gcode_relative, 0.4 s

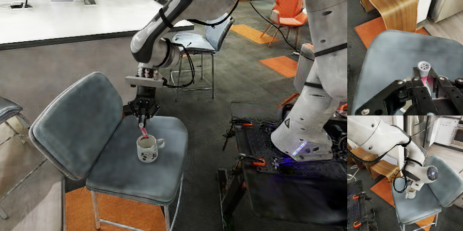R 605 15 227, 4 63 -78, 100 -6 1, 17. Camera 456 523 750, 4 -74 -67, -100 -8 4

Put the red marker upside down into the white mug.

G91 G1 X0.6 Y-0.2 Z-4.3 A0.2 B0.0 C-0.1 S0.0
